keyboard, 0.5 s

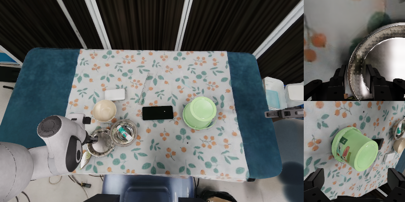R 438 575 175, -70 71 13, -71 -66 -25, 85. L -296 804 106, 0 100 0, 100 0 0, 26. Camera 828, 1 93 36, 100 -1 0

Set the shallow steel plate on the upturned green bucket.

L> a12 r21 l2 x26
